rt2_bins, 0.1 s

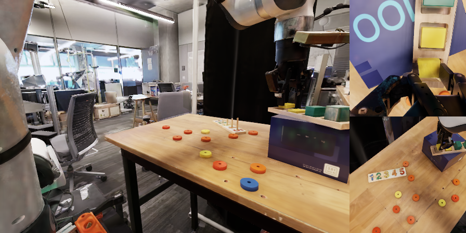R 642 -134 156, 2 -3 -100, -87 50 -3, 31. Camera 62 -304 232, 63 75 -21, 76 -65 -3

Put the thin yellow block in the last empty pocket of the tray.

0 128 128 128 128 128 128 254
